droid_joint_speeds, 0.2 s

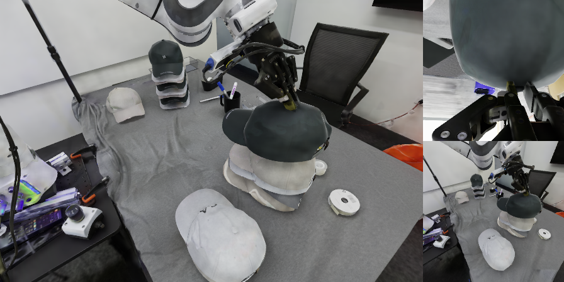R joints -5 28 -34 -94 -16 147 55, 624 -487 364, 17 -58 -80, 97 24 4, 17. Camera 265 -715 617, 40 63 -67, 81 -58 -6

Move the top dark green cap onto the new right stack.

[0.02, 0.27, 0.01, 0.09, 0.05, 0.14, 0.12, 1.00]
